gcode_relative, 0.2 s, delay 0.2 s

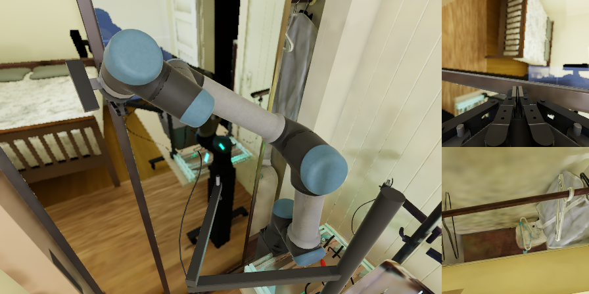R 142 555 841, 84 27 -46, 45 11 89, 1. Camera -454 484 1039, 77 -30 -56, -37 -93 0

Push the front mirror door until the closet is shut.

G91 G1 X11.8 Y-2.8 Z0.0 A-0.1 B-0.1 C0.1 S0.3
